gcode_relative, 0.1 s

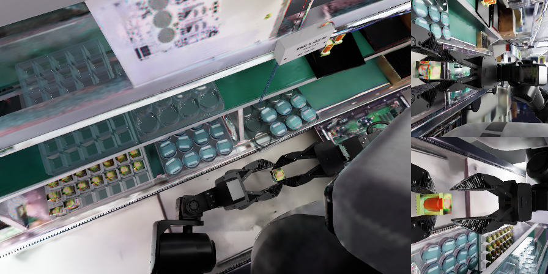R 177 -55 191, 9 83 -55, 100 -7 5, 31. L 178 -35 234, -3 -96 -29, -100 4 -3, 42. Camera 163 171 852, 28 -11 -95, -38 -93 0

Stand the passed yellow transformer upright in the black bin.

T1 G91 G1 X0.0 Y0.0 Z0.0 A-0.1 B0.0 C0.1 S17.8
T2 G91 G1 X0.2 Y0.7 Z2.1 A0.0 B0.0 C0.0 S41.6
